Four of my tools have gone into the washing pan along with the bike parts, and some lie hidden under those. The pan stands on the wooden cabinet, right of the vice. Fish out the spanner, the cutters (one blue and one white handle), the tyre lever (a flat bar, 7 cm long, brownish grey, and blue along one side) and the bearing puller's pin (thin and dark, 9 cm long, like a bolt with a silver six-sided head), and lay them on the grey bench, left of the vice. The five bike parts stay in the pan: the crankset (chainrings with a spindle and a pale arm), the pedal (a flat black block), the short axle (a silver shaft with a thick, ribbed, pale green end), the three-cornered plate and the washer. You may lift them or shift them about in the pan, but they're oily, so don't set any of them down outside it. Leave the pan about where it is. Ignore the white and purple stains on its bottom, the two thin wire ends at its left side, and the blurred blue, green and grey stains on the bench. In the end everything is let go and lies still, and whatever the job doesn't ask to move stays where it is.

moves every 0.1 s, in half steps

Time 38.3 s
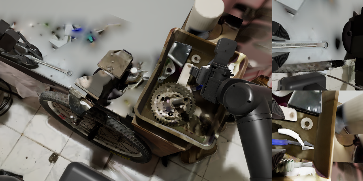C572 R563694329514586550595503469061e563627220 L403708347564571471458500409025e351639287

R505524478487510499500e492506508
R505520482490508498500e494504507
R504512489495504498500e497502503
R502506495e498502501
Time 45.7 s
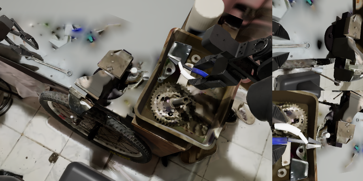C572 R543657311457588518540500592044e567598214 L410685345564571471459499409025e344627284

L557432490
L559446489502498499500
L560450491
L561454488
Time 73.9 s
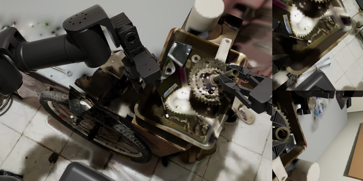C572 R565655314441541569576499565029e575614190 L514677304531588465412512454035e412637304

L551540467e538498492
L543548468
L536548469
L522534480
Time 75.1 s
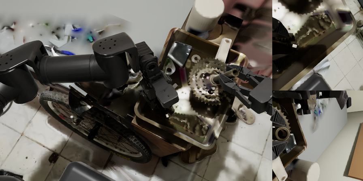C572 R565655314441541569576499565029e575614190 L525694294530589465412512454035e422642300

L506512493
L507512495e503494503
L505510496e503492503
L502504499
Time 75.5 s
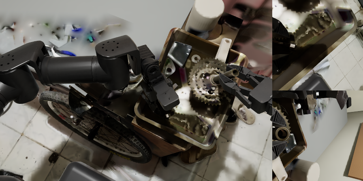C572 R565655314441541569576499565029e575614190 L526696293530589465412512455035e422642300

hold
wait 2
L506512493500504500495
L510522489500508500495
L510528487500508500500
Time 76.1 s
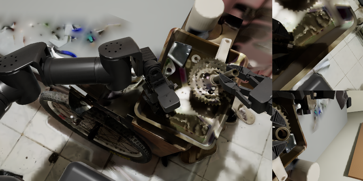C572 R565655314441541569576499565029e575614190 L527698292529588464410512458031e424642299

L507524490500506500500
L505520491
L505516491500504500500
L505514491
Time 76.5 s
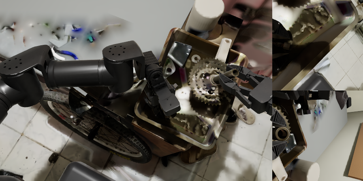C572 R565655314441541569576499565029e575614190 L528702290528588463409512460031e426643298

L504512494500504500500
L504512494
L504514494500504500500
L502510495e507490501
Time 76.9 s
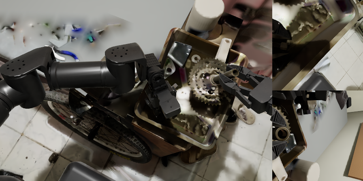C572 R565655314441541569576499565029e575614190 L529704289528588462408513462031e427644297

L501506497500500500469e503490503
L500500504501500502469
L499500503501500502478
L499500503500500500484
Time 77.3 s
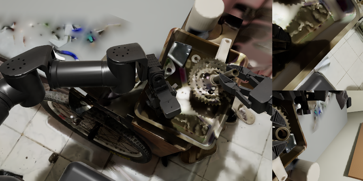C572 R565655314441541569576499565029e575614190 L529704289527588462408512463017e427643298

L499500498500500500484
L500500500500500500484
hold
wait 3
L500480500
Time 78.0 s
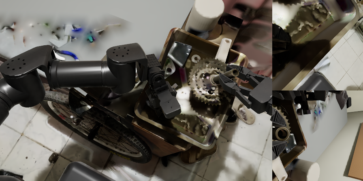C572 R565655314441541569576499565029e575614190 L529704289527588462408512463017e427642298

L500462500
L499432503
L495414509
L483406521
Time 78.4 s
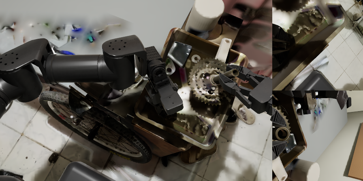C572 R565655314441541569576499565029e575614190 L527691289527588462408511463017e425638300

L472408530
L464428538502494499490
L464444538502490499490
L456460539500486500490
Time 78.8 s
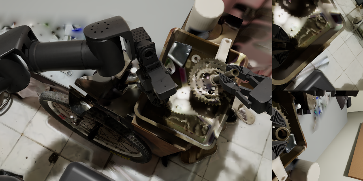C572 R565655314441541569576499565029e575614190 L520679297528589463410512458017e418633305

L452468541499482498490
L450478544499480498490
L451484543502480499490
L450490544500480500490
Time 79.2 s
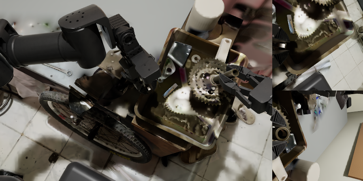C572 R565655314441541569576499565029e575614190 L510675306533589468417512446017e406631307

L450492544499480498490
L450498546500478500490
L450498544500478500490
L449498542499480498490
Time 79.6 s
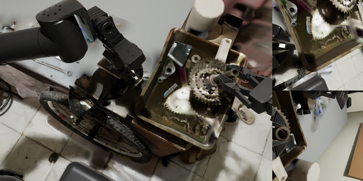C572 R565655313441541569576499565029e575614190 L500674315538589473426512434017e396631307

L448498545499480498490
L448498545500480500490
L448498545502478499490
L450498544502478499490
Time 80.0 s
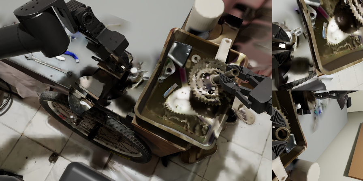C572 R565655313441541569576499565029e575614190 L490674324541589479435512425017e386631307

L450498544500480500490e460508489
L449498547500480500490e462508488
L448500545500478500490
L448500545500478500490
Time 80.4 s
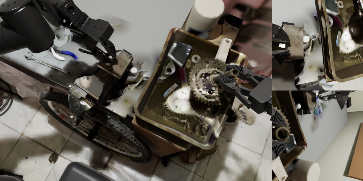C572 R565655313441541569576499565029e575614190 L478674334544589486449512415017e378632304

L448498545499480498490
L447498548499478498490
L447498548500478500490
L447500548500478500490
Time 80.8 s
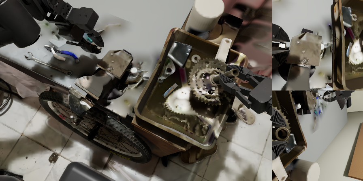C572 R565655313441541569576499565029e575614190 L469674342546589492460512409017e371631302

L447502548500478500490
L447510548500478500490
L449514547500478500490
L450522544500478500490
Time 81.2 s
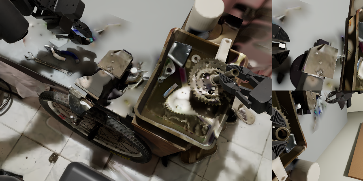C572 R565655313441541569576499565029e575614190 L458676353547588500476513404017e365631300

L451526543500478500490
L453538538498482501490
L458546534498484501490
L466556528500490500490e492526486
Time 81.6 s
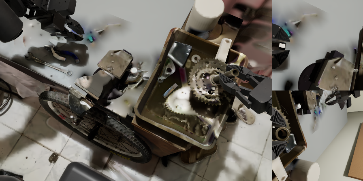C572 R565655313441541569576499565029e575614190 L449684360546589505487513402017e363632298

L473562523e494530487
L480568515
L487564510
L492544506
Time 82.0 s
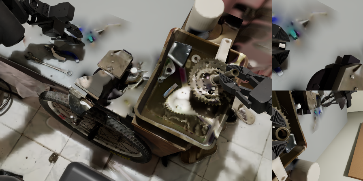C572 R565655313441541569576499565029e575614190 L446696363546588506488513401017e362637296

L496538502
L500534500
L499536498
L499530498
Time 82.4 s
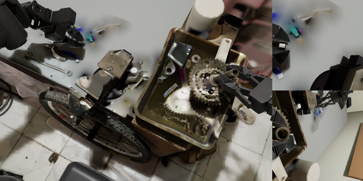C572 R565655313441541569576499565029e575614190 L445702364546588506489513401017e363639295

L500524500
L500518500
L500516500
L500514500
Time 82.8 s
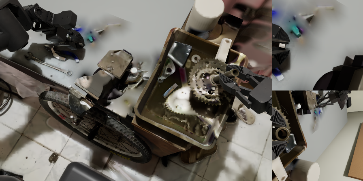C572 R565655313441541569576499565029e575614190 L445706364546588506489513401017e363640295

L502514499
L500514500
L499512498
L500508500500500500515
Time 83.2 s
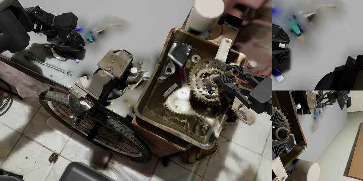C572 R565655313441541569576499565029e575614190 L445708364546588506489512401017e363641295

L502504499500500500515
L502502499500500500513
L502502499500500500506
hold
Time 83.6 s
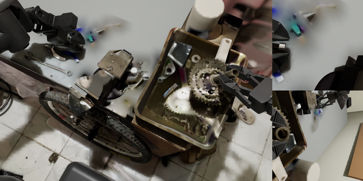C572 R565655313441541569576499565029e575614190 L445708364546588506489513401030e363641295

hold
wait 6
L500482500
L500464500
L504432498
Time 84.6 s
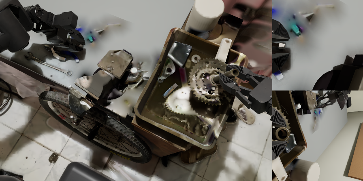C572 R565655313441541569576499565029e575614190 L445706363546589505489512401030e363641295

L506410499
L522396490501496497500
L533396481501490497500
L542416472501488497500
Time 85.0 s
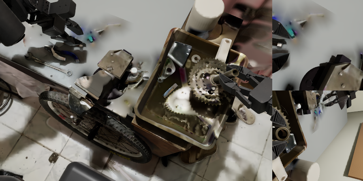C572 R565655313441541569576499565029e575614190 L449687360545589508495511401030e363635297

L545436469501486497500
L553456461500484496500
L555462460500484496500
L558470459500484496500
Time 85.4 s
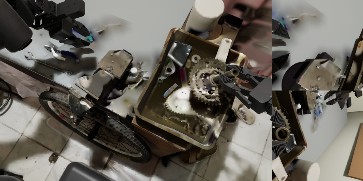C572 R565655313441541569576499565029e575614190 L458679353545588513508511401030e369636299

L560476458501484497500
L559484454498486496500
L559490454498486496500
L558492457498484496500
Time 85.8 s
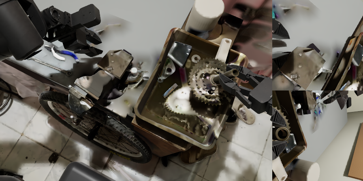C572 R565655313441541569576499565029e575614190 L469679345545588516516510402030e378639302

L558486459501478497500e533438531
L566484447499474498500e551458526
L577482437498472496500e564478522
L582478433498470496500e563480518
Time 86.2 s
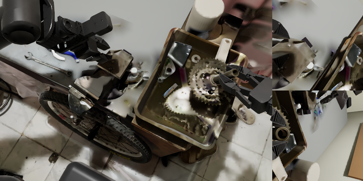C572 R565655313441541569576499565029e575614190 L478679339545587521526510404030e383633305

L583480430497468497500e560478517
L580482434496466500500e557478514
L573490437496468502500e558484512
L565498445496472502500e553494507
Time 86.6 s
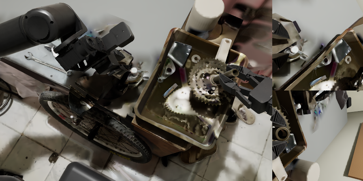C572 R565655313441541569576499565029e575614190 L492676328542586528544508411030e393631307

L557504451498480501500
L552500459499482498500
L556500453497484499500
L557504455497484499500
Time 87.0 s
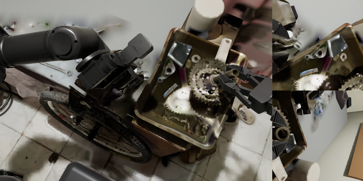C572 R565655313441541569576499565029e575614190 L502676321538586533555508417030e402633307

L557508455497484499500e549492498
L556512460497484499500e548484499
L555512467501486497500
L557520470499490498500
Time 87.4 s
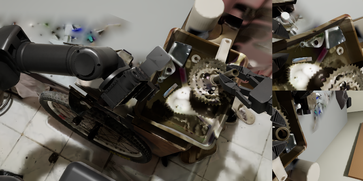C572 R565655313441541569576499565029e575614190 L515679312535586536565506424030e414632306

L556528473498492501500e554490489
L554538485e551482491
L548538494
L528528503
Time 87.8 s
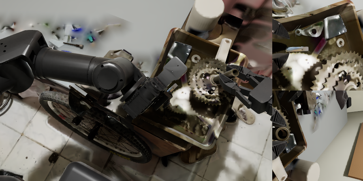C572 R565655313441541569576499565029e575614190 L525686308534587537566506425030e423631303

L518526507
L516528511e511488500
L513530510e511486500
L511518510
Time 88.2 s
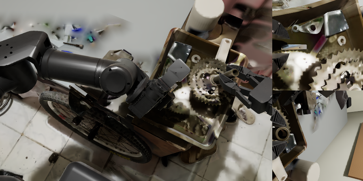C572 R565655313441541569576499565029e575614190 L528692310534587537566506426030e426631303

L509514509
L509512505
L507512506
L506512504
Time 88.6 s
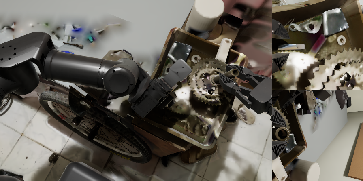C572 R565655313441541569576499565029e575614190 L530694311534587537567506426030e427631302

L506510504
L506510504e504490500
L505508502e503490501
L502502505
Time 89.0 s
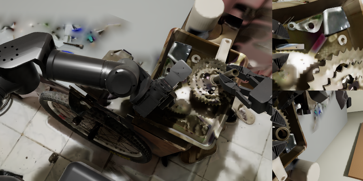C572 R565655313441541569576499565029e575614190 L530696311534587537567506426030e428630302

hold
hold
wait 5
L503502501
L503508503
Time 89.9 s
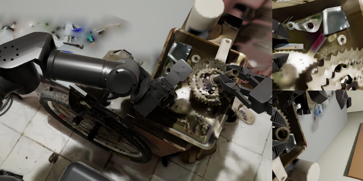C572 R565655313441541569576499565029e575614190 L531696312534587537567505426030e429630302

L504510505
L504512505
L503512503
L503514503
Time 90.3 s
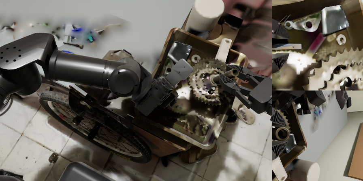C572 R565655313441541569576499565029e575614190 L532698313534586537567505426030e430630301

L503514503
L503514503
L503514503
L503512503
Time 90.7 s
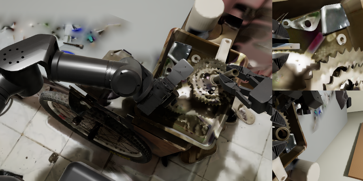C572 R565655313441541569576499565029e575614190 L533700314534586537567505426030e431631300

L503514501
L503514503
L503514503
L502512504
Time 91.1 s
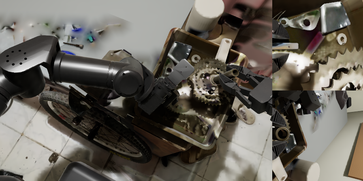C572 R565655313441541569576499565029e575614190 L534702315534586537567505426030e432631300

L501514502
L501514502
L502516499
L502514499
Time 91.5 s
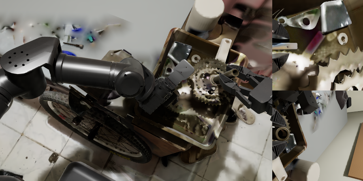C572 R565655313441541569576499565029e575614190 L535704315534586537567505426030e433632299

L499516498
L498514501
L499516498
L500500500
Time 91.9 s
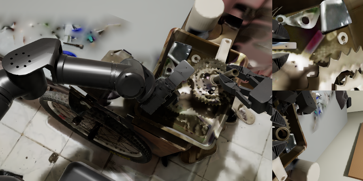C572 R565655313441541569576499565029e575614190 L535705316535586537567505426030e433632299

L500500500500500500500
hold
hold
L499502498500500500469
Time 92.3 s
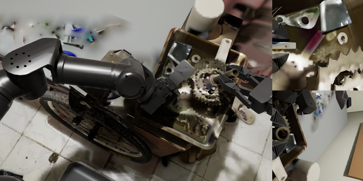C572 R565655313441541569576499565029e575614190 L535705316535586537567505426030e433632299

L499502498500500500469
L497502499500500500478
L497504499500500500486
L498502501500500500486
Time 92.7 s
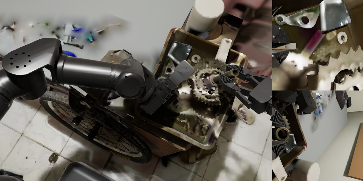C572 R565655313441541569576499565029e575614190 L536705316535586537567505426015e433632299

L498502501500500500486
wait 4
L498484501
L498464501
L498432505
L498406510
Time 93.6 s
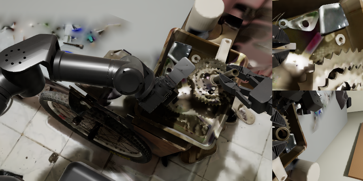C572 R565655313441541569576499565029e575614190 L534700315534587537567505426015e432630300

L484400523
L471406528
L462426537502504499490e457474521
L461442535501508497490e456480519
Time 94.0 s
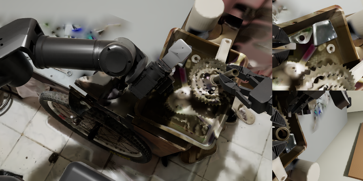C572 R565655313441541569576499565029e575614190 L527683321535587536565506424015e424623305

L455460537501510497490
L452466539501512497490
L449472542502512499490
L448478545502512499490
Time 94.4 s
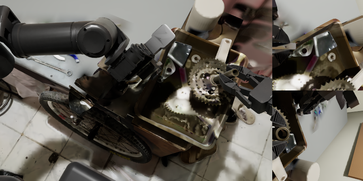C572 R565655313441541569576499565029e575614190 L517679328537587533560505420015e415620308

L449484542501512497490
L447486543501512497490
L447488543502512499490
L447488543502512499490
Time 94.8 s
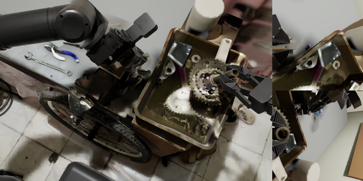C572 R565655313441541569576499565029e575614190 L505678337540587529551505414015e403617310

L446488541501512497490e454502501
L445488544501512497490e454504501
L448492541499512498490
L448492541500512500490
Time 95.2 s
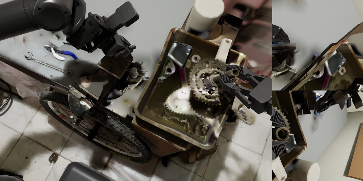C572 R565655313441541569576499565029e575614190 L493678345543587525543505410015e393617310

L446490541502512499490
L446488541501512497490
L446490541501512497490
L446492541502512499490
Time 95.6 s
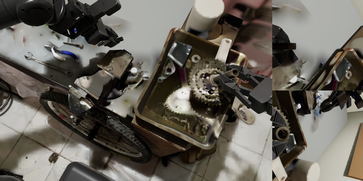C572 R565655313441541569576499565029e575614190 L481678354546586521534504406015e384615308

L446492541502512499490
L446490541502514499490
L444492542502514499490
L444496542502512499490
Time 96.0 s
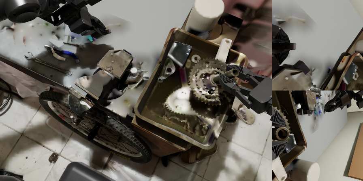C572 R565655313441542569576499565029e575614190 L472677361548586517526504404015e378613307

L444500542500512500490
L444504542500512500490
L445512544502510499490e477512493
L446518541502510499490e482518493
